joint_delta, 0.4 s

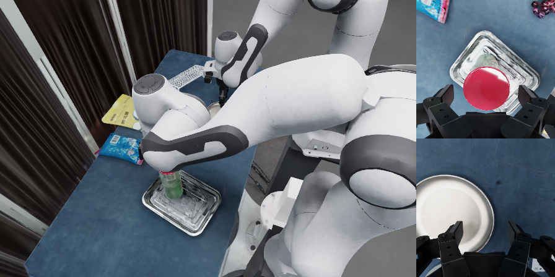R joints 11 8 -16 -155 8 162 -66, 396 -297 42, -1 1 -100, 15 -99 -1, 58. L joints 2 -13 -13 -144 -4 132 10, 438 164 221, 1 0 -100, -89 -45 -1, 85. Camera 170 524 965, 20 -53 -82, -94 -35 0

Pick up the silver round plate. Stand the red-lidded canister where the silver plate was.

R481551526511536542470501 L503543495479512559491500
